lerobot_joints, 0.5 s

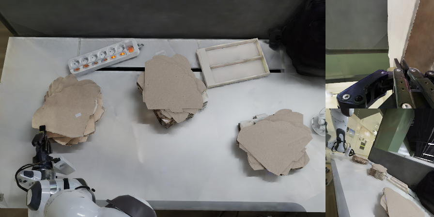R joints 56 58 9 -88 -122 114 56, 515 618 116, 97 17 -16, -15 -3 -99, 5. Camera 255 167 1193, 30 0 -95, 0 -100 0
{"j1.pos": 56.0, "j2.pos": 58.0, "j3.pos": 8.6, "j4.pos": -87.7, "j5.pos": -122.2, "j6.pos": 113.9, "j7.pos": 55.8, "grip.pos": 6}

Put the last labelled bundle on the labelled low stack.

{"j1.pos": 55.8, "j2.pos": 59.9, "j3.pos": 8.6, "j4.pos": -86.0, "j5.pos": -123.1, "j6.pos": 114.3, "j7.pos": 56.3, "grip.pos": 2}
